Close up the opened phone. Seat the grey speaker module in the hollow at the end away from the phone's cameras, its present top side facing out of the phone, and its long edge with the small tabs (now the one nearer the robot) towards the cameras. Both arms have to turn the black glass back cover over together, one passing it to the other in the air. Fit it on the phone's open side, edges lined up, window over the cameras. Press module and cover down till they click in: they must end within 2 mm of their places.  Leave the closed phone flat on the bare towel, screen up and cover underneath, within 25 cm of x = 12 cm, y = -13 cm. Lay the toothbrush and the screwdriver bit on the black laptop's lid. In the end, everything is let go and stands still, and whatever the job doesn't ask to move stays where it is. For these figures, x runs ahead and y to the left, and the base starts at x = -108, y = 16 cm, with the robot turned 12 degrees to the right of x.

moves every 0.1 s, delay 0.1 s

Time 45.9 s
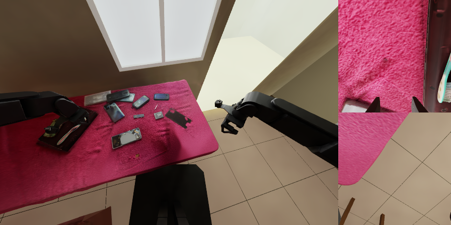C558 R574617303499600500561500579100e634559251 L396622310498600499407498537029e372523257

L542501516501502497500
L541504511499502498500
L541502514
L541502514
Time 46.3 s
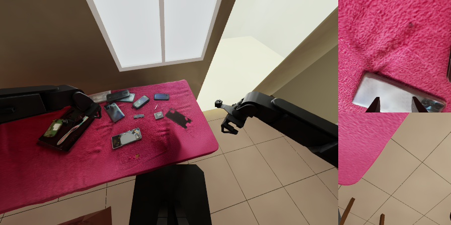C558 R574617303499600500561500579100e634559251 L409622316498600501407498537029e376527264

L541502515
L540502514
L540501515500500498500
L540501515
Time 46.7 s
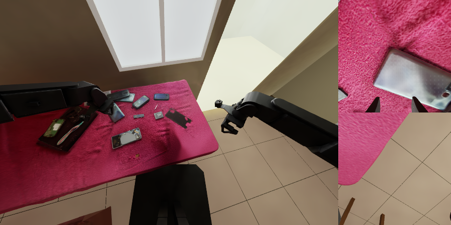C558 R574617303499600500561500579100e634559251 L423622322499600501407499536029e382530274

L539502515
L537503515
L536503516
L534504518
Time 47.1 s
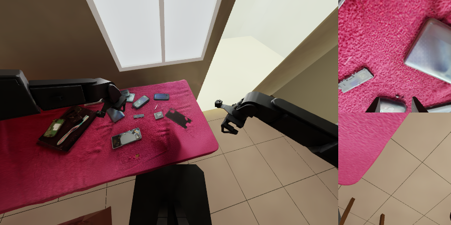C558 R574617303499600500561500579100e634559251 L438623328500600501407500538029e390534283

L534504518499498500500
L533504517
L534504518
L532505518
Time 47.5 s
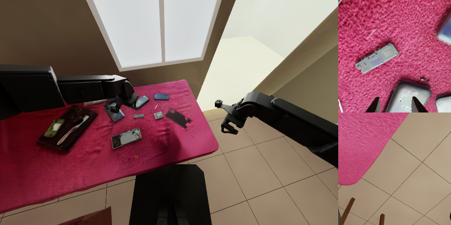C558 R574617303499600500561500579100e634559251 L451624334500600500407500537029e400537292

L532505518
L532506517
L533506517
L532507516500498499500
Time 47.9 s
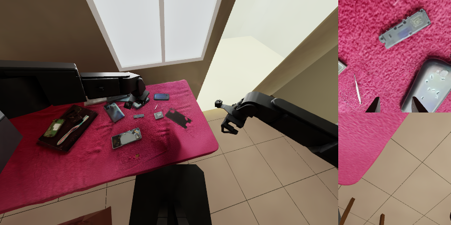C558 R574617303499600500561500579100e634559251 L464625340500600500407500537029e410540298

L520506510
L516507507
L516508508
L520508509
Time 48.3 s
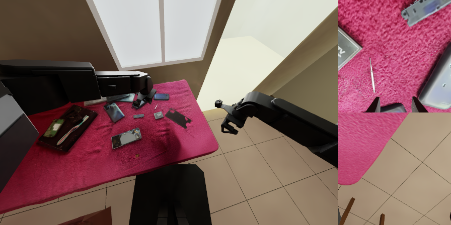C558 R574617303499600500561500579100e634559251 L471627344500600501407499536029e418542302

L516506505
L509507504
L506509504
L508510503
